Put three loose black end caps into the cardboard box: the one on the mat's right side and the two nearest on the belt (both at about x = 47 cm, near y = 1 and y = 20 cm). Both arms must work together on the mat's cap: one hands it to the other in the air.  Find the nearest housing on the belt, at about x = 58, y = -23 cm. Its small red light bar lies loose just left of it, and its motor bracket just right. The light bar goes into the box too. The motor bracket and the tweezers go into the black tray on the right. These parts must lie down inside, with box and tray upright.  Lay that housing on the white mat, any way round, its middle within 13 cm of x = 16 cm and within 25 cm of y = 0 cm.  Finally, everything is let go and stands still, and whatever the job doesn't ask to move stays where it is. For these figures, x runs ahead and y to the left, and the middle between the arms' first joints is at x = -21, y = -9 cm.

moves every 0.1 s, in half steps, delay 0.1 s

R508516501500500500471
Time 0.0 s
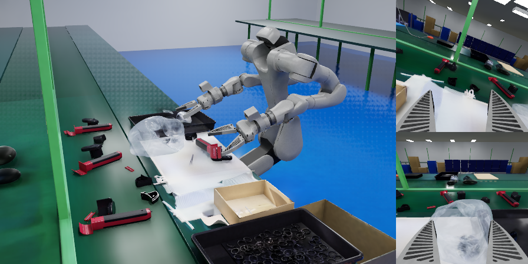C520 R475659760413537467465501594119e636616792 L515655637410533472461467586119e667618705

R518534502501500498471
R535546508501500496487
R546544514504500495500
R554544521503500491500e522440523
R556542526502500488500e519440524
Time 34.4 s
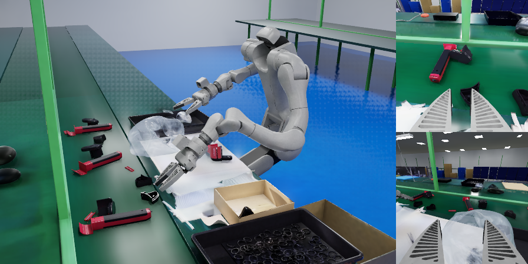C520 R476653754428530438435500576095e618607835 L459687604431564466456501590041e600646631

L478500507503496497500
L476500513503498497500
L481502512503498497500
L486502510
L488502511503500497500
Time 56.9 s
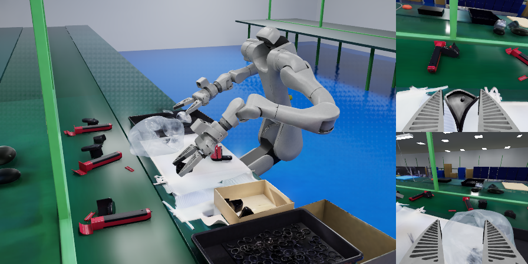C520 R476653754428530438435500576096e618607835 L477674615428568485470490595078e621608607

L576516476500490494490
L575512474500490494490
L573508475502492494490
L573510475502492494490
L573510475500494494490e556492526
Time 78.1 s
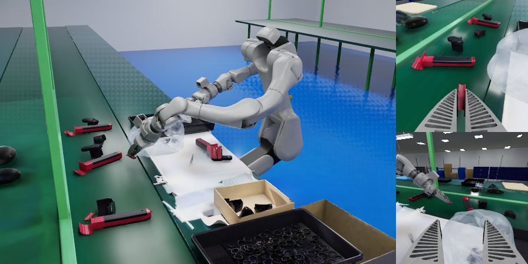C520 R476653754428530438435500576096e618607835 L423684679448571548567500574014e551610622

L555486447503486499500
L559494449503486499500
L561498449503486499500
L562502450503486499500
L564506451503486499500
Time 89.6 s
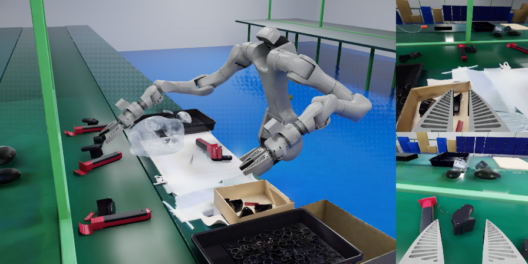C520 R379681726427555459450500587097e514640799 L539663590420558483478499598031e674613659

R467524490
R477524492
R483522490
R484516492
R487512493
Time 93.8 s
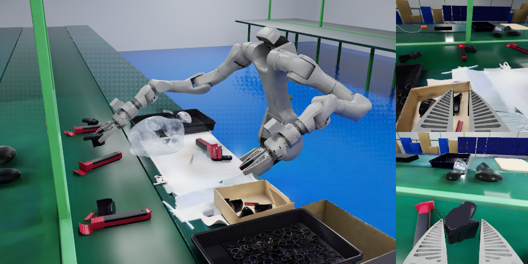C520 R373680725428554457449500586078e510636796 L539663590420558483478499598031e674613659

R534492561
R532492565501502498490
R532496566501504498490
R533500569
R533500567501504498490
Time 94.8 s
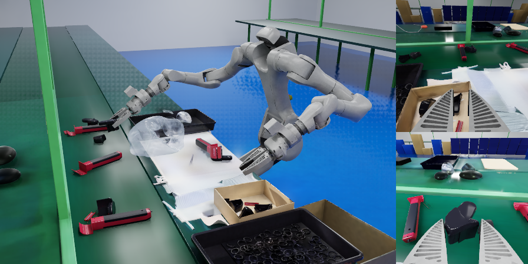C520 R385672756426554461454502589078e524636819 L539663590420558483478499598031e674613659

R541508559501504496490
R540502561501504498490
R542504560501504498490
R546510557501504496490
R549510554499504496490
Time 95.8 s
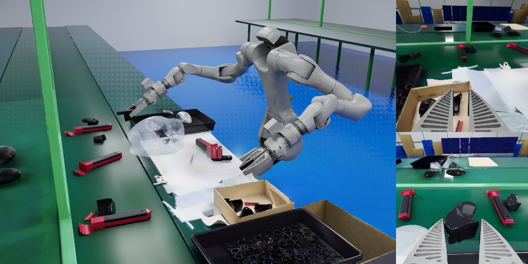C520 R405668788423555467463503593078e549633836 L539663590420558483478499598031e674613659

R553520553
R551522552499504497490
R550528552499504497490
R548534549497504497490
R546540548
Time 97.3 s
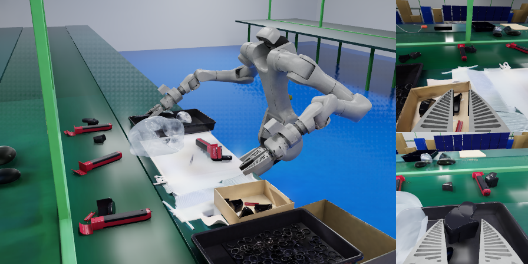C520 R424683811422556471468505595078e575634837 L539663590420558483478499598031e674613659

R506516502
R504516499
R504516499
R506516500
R504514499
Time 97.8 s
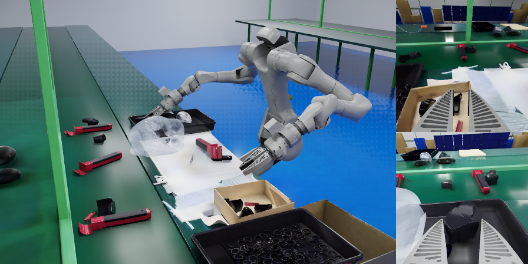C520 R425686812422556471468505595078e576635837 L539663590420558483478499598031e674613659

R504510499
R503506499
R501504498
R501504498
R501504498
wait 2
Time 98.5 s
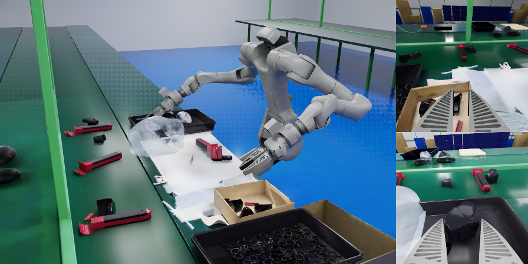C520 R425687812423556471468505595078e576635837 L539663590420558483478499598031e674613659

hold
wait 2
R500500500499502502528
R500498500499502502528
R500498500500500500526
R500500500500500500505
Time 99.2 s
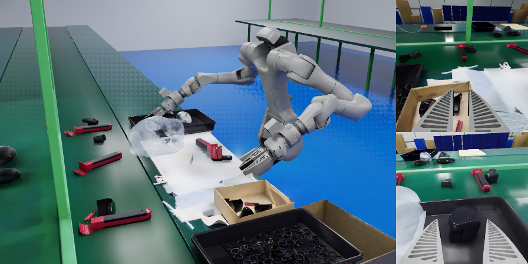C520 R425688812422555471468506595102e577635836 L539663590420558483478499598031e674613659

hold
hold
hold
R487474489
R476448479497498501500
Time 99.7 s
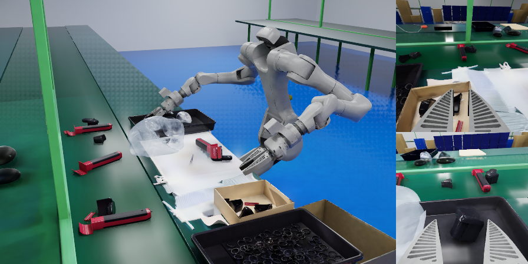C520 R425687811422556471469506595104e576635836 L539663590420558483478499598031e674613659

R461434461495496502500
R458442451496496501500
R456450444497494501500
R458462440499494502500
R459468441499494502500
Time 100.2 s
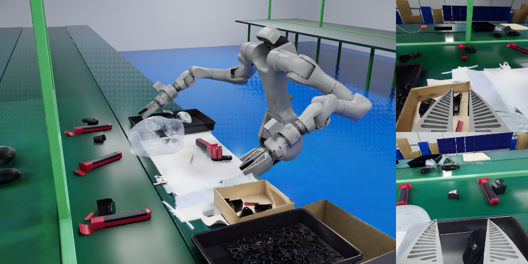C520 R417675801423554467466509594104e565635837 L539663590420558483478499598031e674613659

R458470440497494501500
R458474440497494501500
R458476440499494504500
R459480437499494504500
R459480437497494501500
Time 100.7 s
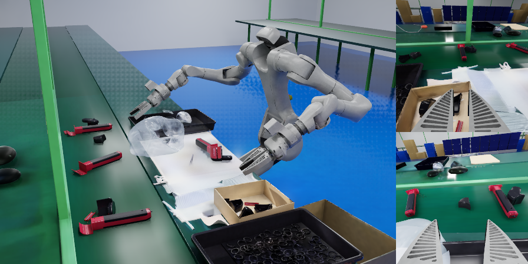C520 R408671786425554462461510591104e552636834 L539663590420558483478499598031e674613659

R459480437499494502500
R461482437499494502500
R463488436499492502500
R463490436499492502500
R463492436501492503500e450506467
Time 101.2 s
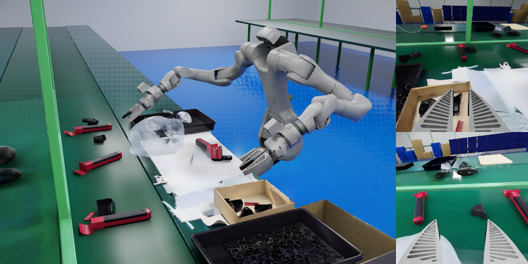C520 R400671769428554457455511589104e540636829 L539663590420558483478499598031e674613659

R463492436501492503500
R470498430499490502500
R471500432501490503500
R472500430501490503500
R472498430501490503500
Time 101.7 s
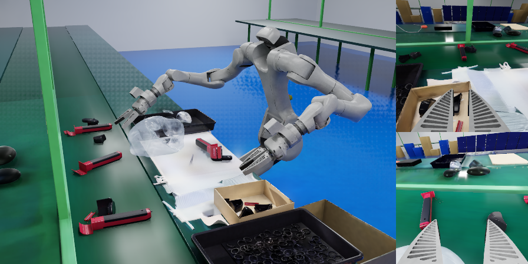C520 R394674752431555452448509585104e529637821 L539663590420558483478499598031e674613659

R474498429502490501500
R476498430502490501500
R479502429502490501500
R481504429502490501500
R481504427504490501500
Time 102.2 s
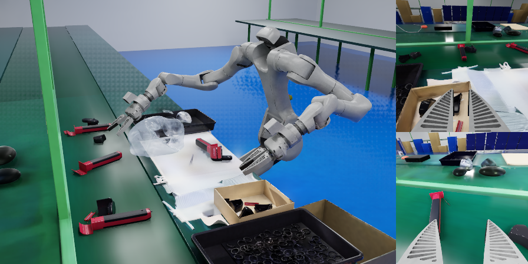C520 R390677735436556448441507580104e519637812 L539663590420558483478499598031e674613659

R481504427504490501500
R484506426504490499500
R484506426504490499500
R484504426504490501500
R484506426502490501500
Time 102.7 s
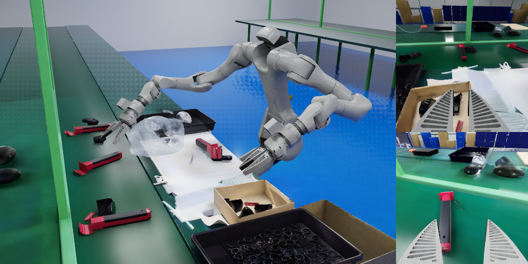C520 R386682718441559445434504575104e511636800 L539663590420558483478499598031e674613659

R485504429502490501500
R485502440502492501500
R488500451502494501500e483492453
R494496470
R499500474501498498500
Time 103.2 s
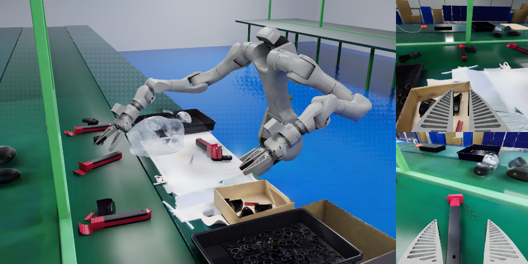C520 R384684704445561443429502570104e506634789 L539663590420558483478499598031e674613659

R495504479503498499500
R498506476
R497502480
R498502482502496501500
R497502484
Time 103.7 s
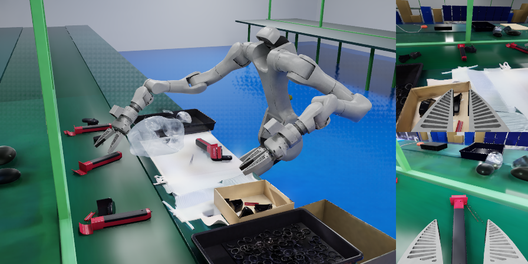C520 R383686699446562443428501570104e504633785 L539663590420558483478499598031e674613659

R496500488
R498500487
R498502487
R498500489
R498500493
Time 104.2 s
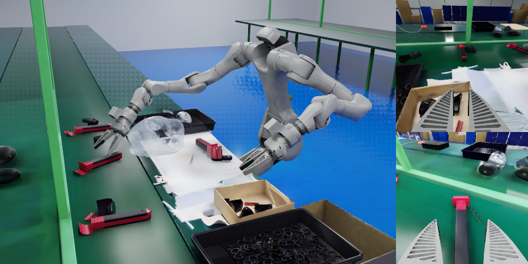C520 R383687697447562443427501569104e503632782 L539663590420558483478499598031e674613659

hold
hold
hold
R491518490502498501462
R485536484501498503462
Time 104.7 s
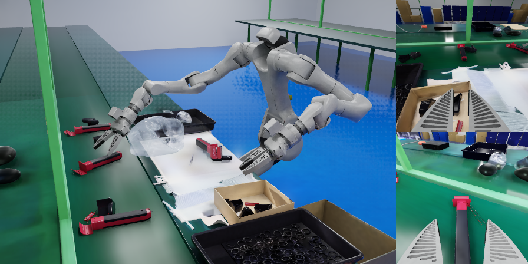C520 R382687696447562443427501569096e503632781 L539663590420558483478499598031e674613659

R488524485499498502479
R490520486
R486520485
R487522483
R488516485
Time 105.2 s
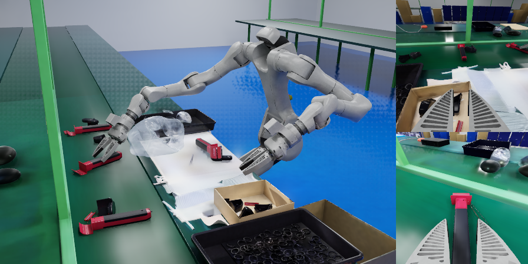C520 R379695693447562443427500568064e502631776 L539663590420558483478499598031e674613659

R491512488
R493510489
R497508490
R496506492
R496506492
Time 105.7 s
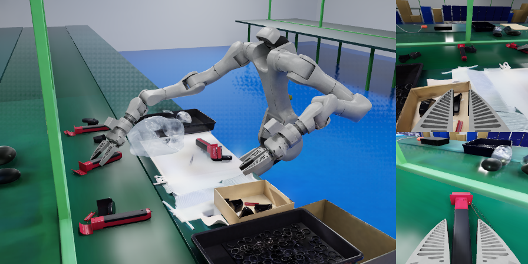C520 R377698691447562443427500568064e502629771 L539663590420558483478499598031e674613659

R496506492
R496506492
R498504495
hold
hold
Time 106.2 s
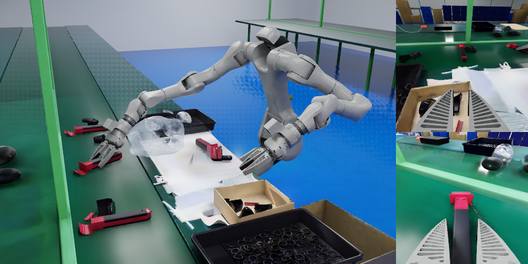C520 R376699690447562443427500568064e501628768 L539663590420558483478499598031e674613659

hold
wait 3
R500500500500500500460
R500500500500500500460
R500500500500500500462
R500500500500500500470
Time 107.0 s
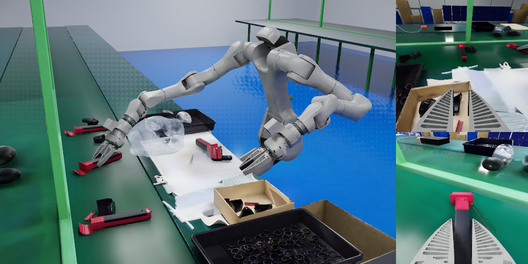C520 R376699690447562442427500568040e501628768 L539663590420558483478499598031e674613659

R500500500500500500470
R500500500500500500470
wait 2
R503482503
R505464504
R508442513501502498490
R510430519
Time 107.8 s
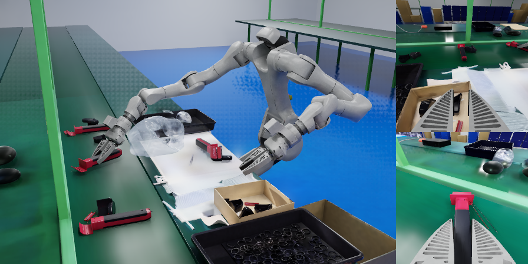C520 R377694689447562442426500567039e501628770 L539663590420558483478499598031e674613659

R505454515
R502490511
R501506509
R500504506
R500502506
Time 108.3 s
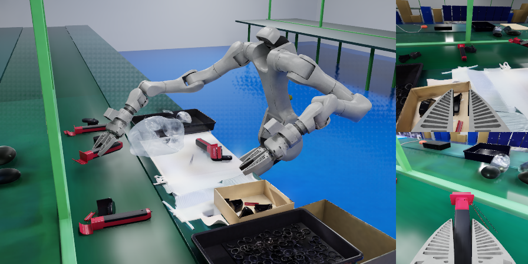C520 R378686691447562443426499567039e500628775 L539663590420558483478499598031e674613659

R500502506
R499502504
hold
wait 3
R519478490
R536458481496498499490
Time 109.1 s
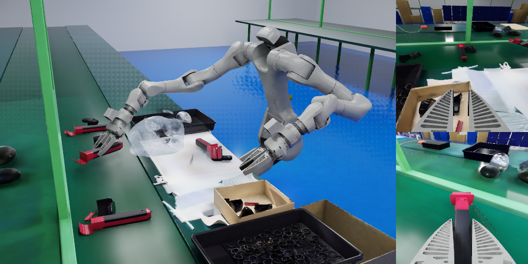C520 R379686691447563443427500568039e501629775 L539663590420558483478499598031e674613659

R553460476
R559472478496498499490
R567482473
R569490474496498499490
R572494470
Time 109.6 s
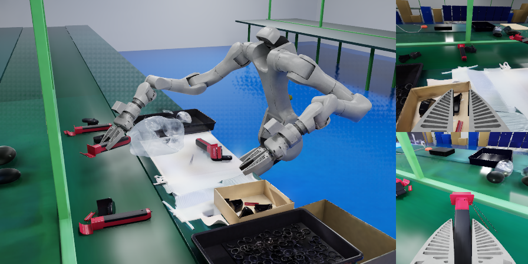C520 R389676685448561440426503567039e504633779 L539663590420558483478499598031e674613659

R575498469496498499490
R575502467494498500490
R575506469494498500490
R577510470
R577508470496496501490
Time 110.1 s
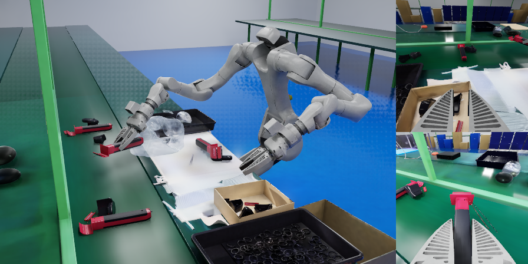C520 R408674678448558437426506567039e513642781 L539663590420558483478499598031e674613659

R577506468496496501490
R574506471496498501490
R576506472495498502490
R578508473495498502490
R576506472495500502490
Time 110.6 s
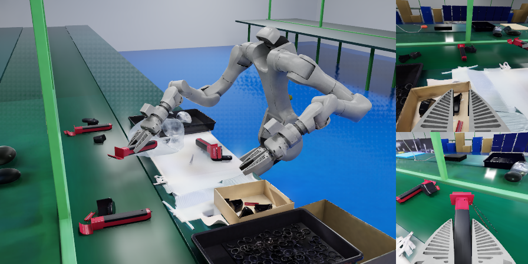C520 R423675672448555435425506565039e523649781 L539663590420558483478499598031e674613659

R576506472495498502490
R580506473
R576506476497500503490
R579508475
R581508476
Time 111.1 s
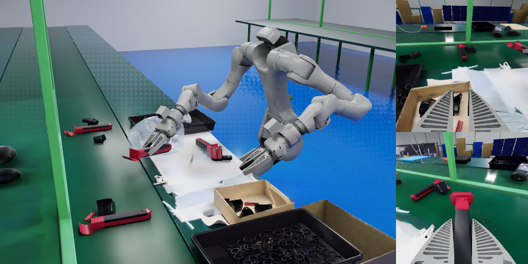C520 R442676667446551433425507565039e537655782 L539663590420558483478499598031e674613659

R578504477
R579504480502500501490
R579504481
R579504480502500501490e543508494
R579506481504500499490
